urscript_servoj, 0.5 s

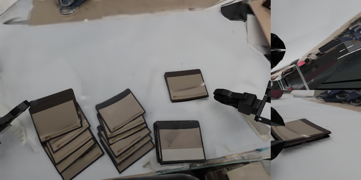R joints -48 -98 81 -97 -143 32 26, 406 -403 66, 65 62 -44, -24 -39 -89, 29. L joints 4 60 8 -72 89 44 -54, 466 434 81, 70 -71 -6, -32 -39 87, 3. Camera 149 4 720, 45 -6 -89, -14 -99 0
servoj([-0.8388, -1.7019, 1.4099, -1.6897, -2.5010, 0.5501, 0.4614]) # right
rq_move(177) # right
servoj([0.0642, 1.0406, 0.1420, -1.2608, 1.5498, 0.7670, -0.9338]) # left
rq_move(247) # left

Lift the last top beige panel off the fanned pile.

rq_move(174) # right
servoj([0.0295, 1.0135, 0.1116, -1.2110, 1.4972, 0.6997, -1.0863]) # left
rq_move(255) # left
